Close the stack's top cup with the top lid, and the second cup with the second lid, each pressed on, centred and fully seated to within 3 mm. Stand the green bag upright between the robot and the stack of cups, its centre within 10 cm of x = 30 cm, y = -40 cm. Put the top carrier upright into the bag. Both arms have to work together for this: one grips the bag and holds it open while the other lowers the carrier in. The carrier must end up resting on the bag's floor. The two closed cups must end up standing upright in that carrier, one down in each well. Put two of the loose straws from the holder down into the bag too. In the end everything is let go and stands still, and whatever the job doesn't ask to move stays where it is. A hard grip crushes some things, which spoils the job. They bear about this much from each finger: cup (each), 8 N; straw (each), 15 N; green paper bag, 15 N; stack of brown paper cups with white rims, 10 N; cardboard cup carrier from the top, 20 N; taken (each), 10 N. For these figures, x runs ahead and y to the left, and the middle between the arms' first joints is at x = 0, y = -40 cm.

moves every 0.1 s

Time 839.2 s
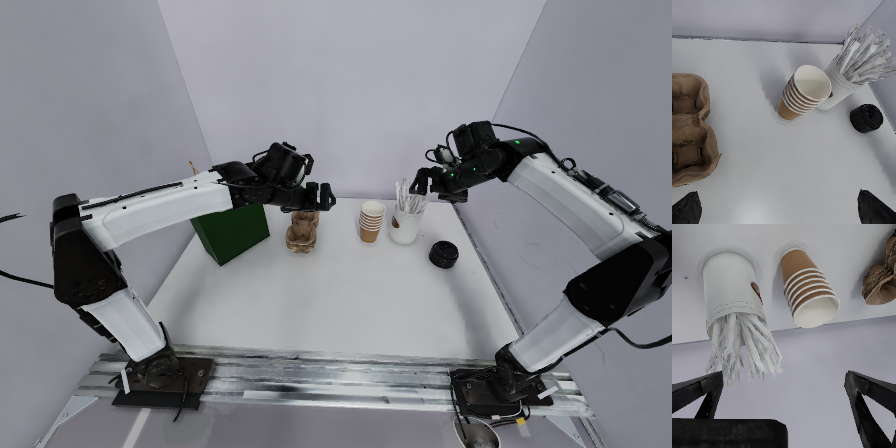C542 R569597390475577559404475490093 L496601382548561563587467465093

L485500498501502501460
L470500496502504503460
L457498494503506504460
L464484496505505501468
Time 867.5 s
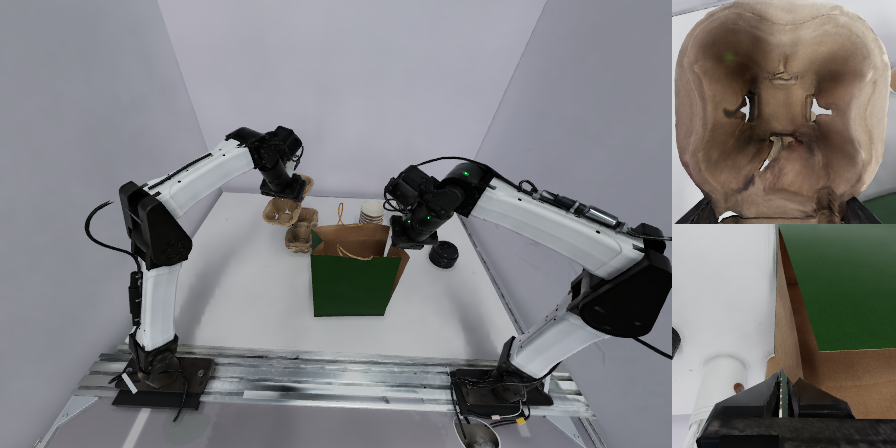C542 R546612354491593537400492496004 L472614401510587548596503473071

R506498502500499504500 L514473477506516495500
R510499502500500504500 L517474476506518494500
R509499501500500504500 L520472471508521493500
R506499501 L523469469509522491500
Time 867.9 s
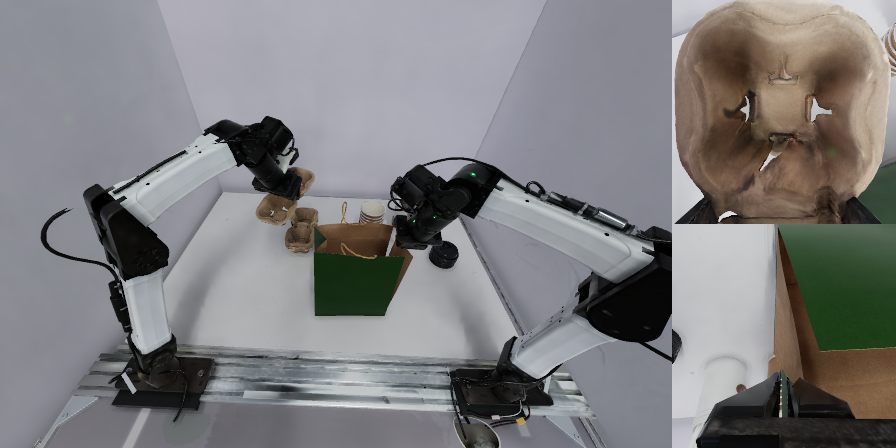C542 R548612354489592536401489497004 L473603392520583552592503460071

R503498501 L522475474508520492500
R500498502 L525476473509522491500
R501499502 L526479471509524491500
R501498502 L524488476507521493500
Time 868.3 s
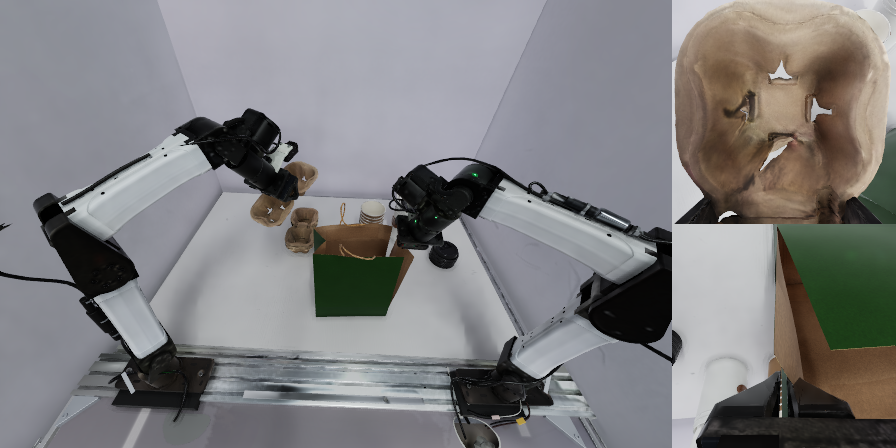C542 R549612354488592536401488497004 L474595381532578554584503445071

R500498502 L526485473507523491500
R499498501 L528483470509525490500
R499499501 L525490477506521492500
L526487472507523492500
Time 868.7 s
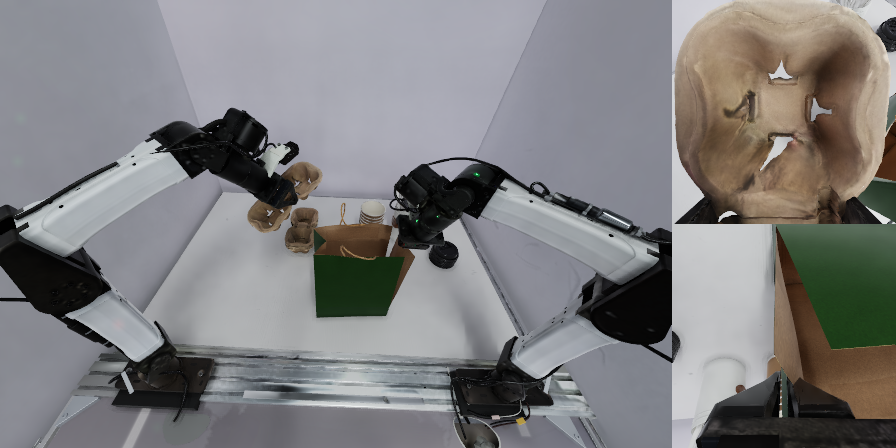C542 R549612354487592536401488496004 L476590372545573552573503432071

L528484471508524491500
L529485464509527491500
L530481458510530490500
L532476460511530487500
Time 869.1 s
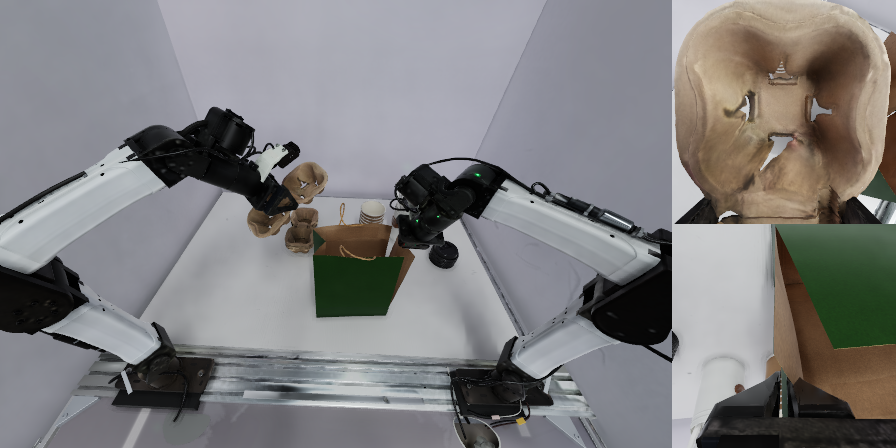C542 R549612354486592536401487496004 L479586362556568547560505420071

L534475463511530486500
L538477468510530484500
L542478472510530482500
L545480477510529480500
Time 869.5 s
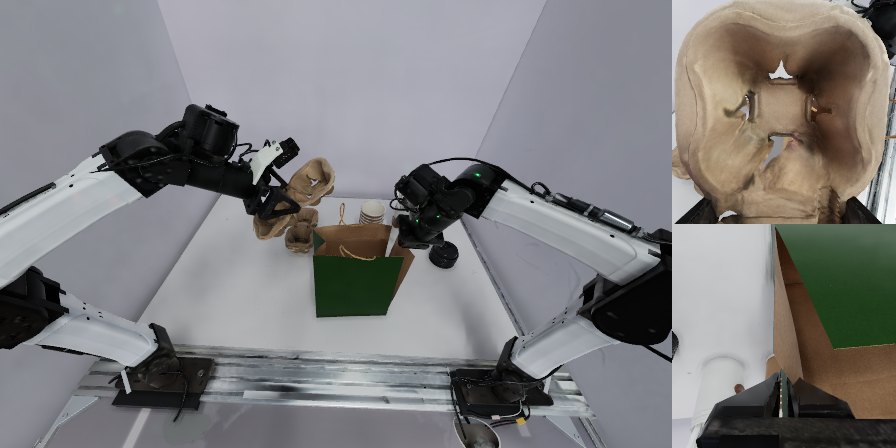C542 R549612354486592536401487496004 L484579352573556538542508409071

L547479479510529478500
L549478483510528476500
L550477487510528475500
L552481491509525475500
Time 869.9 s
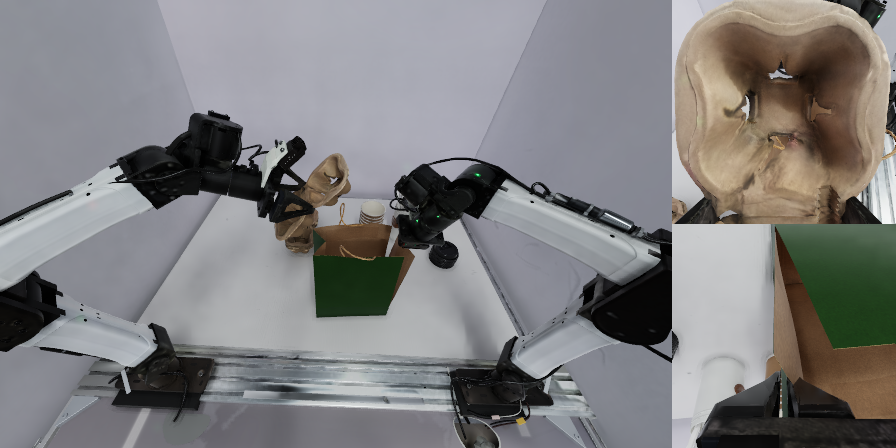C542 R549612354486592536401487496004 L494574347589538524522509403071

L552486494508523477500
L545494496506518482500
L538504497502514488500
L530508496499510492500
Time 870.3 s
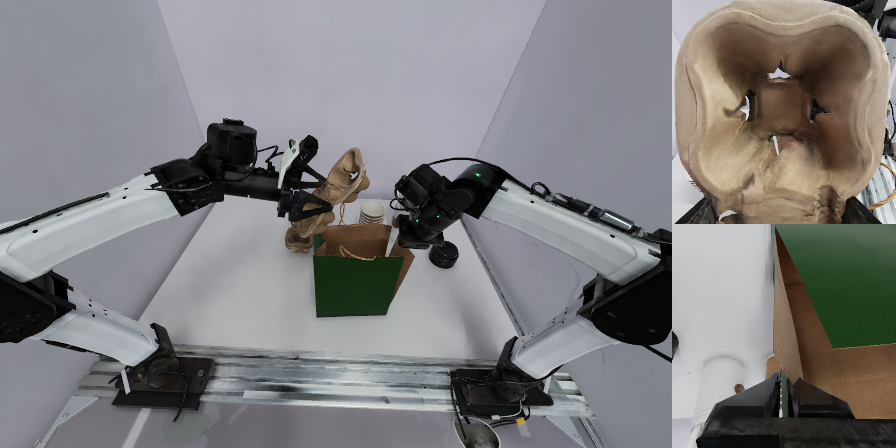C542 R549612354486592536401487496004 L503572347596525515512513402071

L526510495498508495500
L523515496497507497500
L521517497496507498500
L519518499496506499500
